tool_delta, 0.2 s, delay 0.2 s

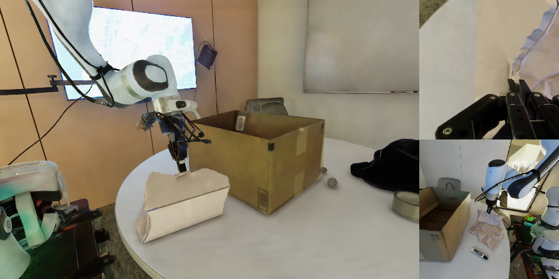R -101 262 584, 17 95 -28, -46 33 83, 9. Camera 444, -2 29 96, 100 6 0

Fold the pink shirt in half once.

R502559495514502501492
